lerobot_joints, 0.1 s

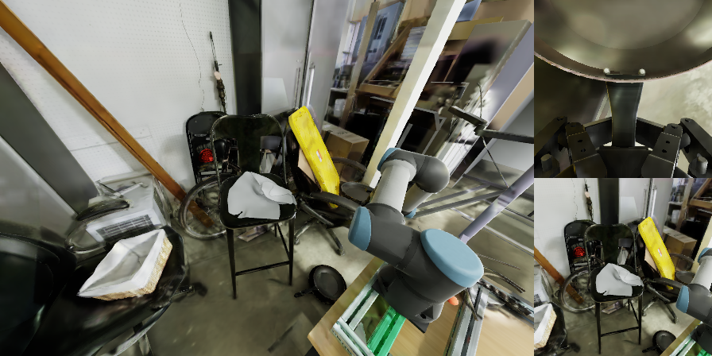R joints -255 -7 68 -164 -83 -28, 355 -697 484, 18 -18 -97, -72 -69 0, 1. Camera 82 478 1396, 65 -50 -57, -60 -80 2
{"j1.pos": -255.3, "j2.pos": -7.1, "j3.pos": 68.1, "j4.pos": -163.9, "j5.pos": -82.8, "j6.pos": -28.2, "grip.pos": 1}

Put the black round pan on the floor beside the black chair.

{"j1.pos": -256.0, "j2.pos": -9.1, "j3.pos": 72.3, "j4.pos": -170.4, "j5.pos": -80.4, "j6.pos": -28.4, "grip.pos": 1}
